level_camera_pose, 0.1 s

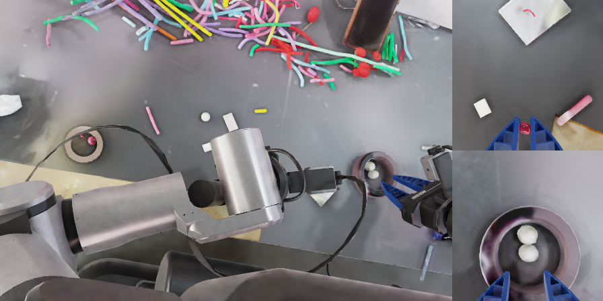R 556 796 82, -20 88 42, 90 0 43, 27. L 307 799 73, 47 88 6, 14 -1 -99, 8. Camera 855, 26 95 16, 96 -27 0
R639699271480588542590500543027 L577700268547588506514499401008

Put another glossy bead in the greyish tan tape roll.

R632697272479588541589500546032 L570698269546588510519500402004
